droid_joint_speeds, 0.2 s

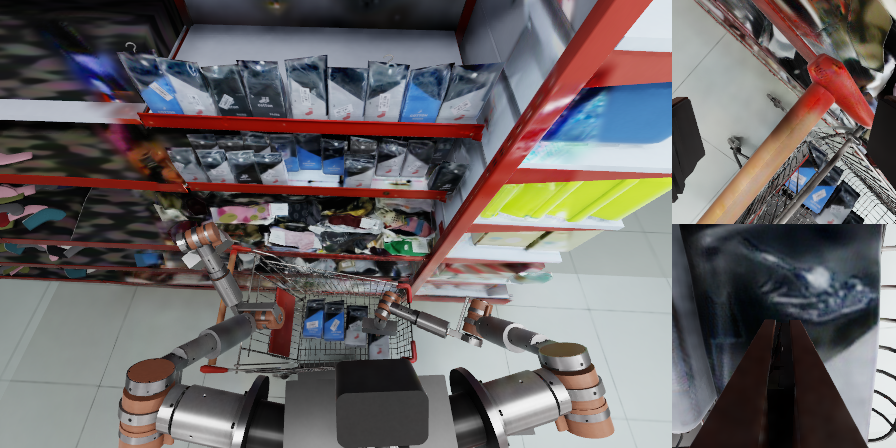R joints -69 89 35 -57 21 73 67, 242 -142 106, -7 -6 -100, -17 -98 7, 0. L joints -123 -106 73 -120 30 127 -20, 471 457 530, 30 3 -95, 60 -78 17, 72. Camera 25 55 1538, 48 -2 -88, -4 -100 0

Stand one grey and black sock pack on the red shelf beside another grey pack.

[0.21, -0.08, -0.03, 0.28, -0.20, -0.71, 0.88, 1.00, 0.00, 0.00, 0.00, 0.00, 0.00, 0.00, 0.00, 0.00]
